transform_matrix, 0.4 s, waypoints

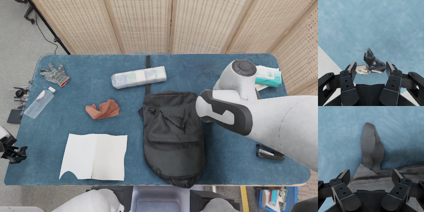R 452 -209 107, 0 0 -100, -100 8 0, 78. L 193 655 64, 0 2 -100, -54 -84 -2, 54. Camera 157 8 853, 36 4 -93, 7 -100 -1
right matrix: -0.081 -0.997 -0.003 0.452 -0.997 0.081 -0.002 -0.209 0.002 0.003 -1.000 0.107; gripper: 0.078
left matrix: 0.841 -0.540 0.004 0.193 -0.540 -0.841 0.024 0.655 -0.010 -0.023 -1.000 0.064; gripper: 0.054

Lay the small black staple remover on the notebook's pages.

right matrix: -0.080 -0.997 -0.003 0.452 -0.997 0.080 -0.002 -0.209 0.002 0.002 -1.000 0.107
left matrix: 0.846 -0.533 -0.002 0.190 -0.533 -0.846 0.006 0.641 -0.004 -0.004 -1.000 0.075; gripper: 0.014
